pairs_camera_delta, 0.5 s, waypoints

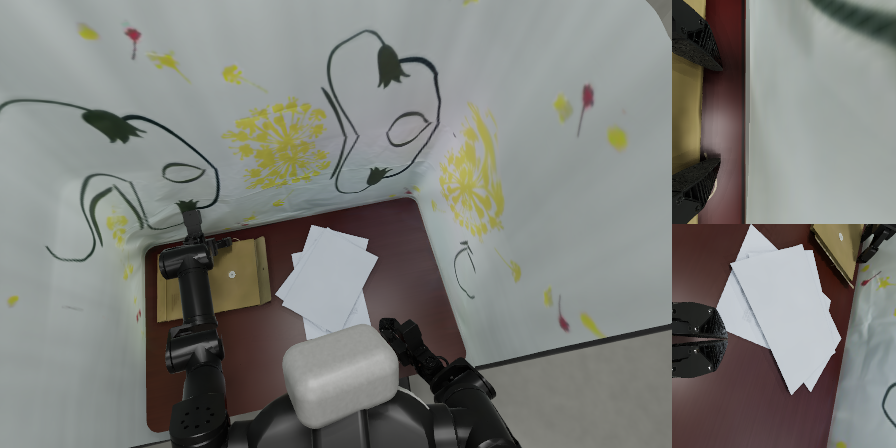R 143 295 1192, -40 -30 87, 84 -50 21, 0. L -437 64 1404, -9 -11 99, 98 -18 7, 92. Camera 1301, -1 -41 -91

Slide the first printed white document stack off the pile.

R: position x=+0 y=+1 z=+0 rotation rx=+0.1 ry=+0.0 rz=+0.1 | L: position x=+11 y=+66 z=-29 rotation rx=-8.1 ry=+1.2 rz=-0.6
